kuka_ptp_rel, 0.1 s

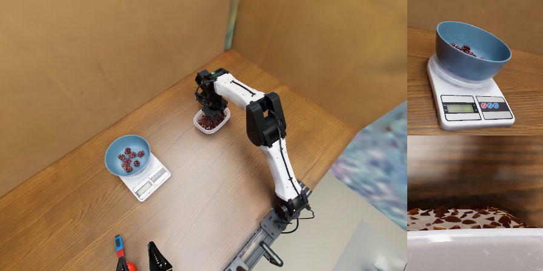R joints -10 140 121 -71 5 -13, 469 -355 35, 0 -10 -100, 4 -99 10, 40. L joints -7 1 1 -4 14 -19, 232 177 181, 93 -36 -9, -31 -88 35, 89. Camera 152 25 766, 33 -33 -88, -68 -73 1

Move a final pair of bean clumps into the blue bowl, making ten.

R: PTP_REL {A1 0.08, A2 0.67, A3 3.59, A4 -2.88, A5 -0.01, A6 0.07}
R: GRIP(37.3)
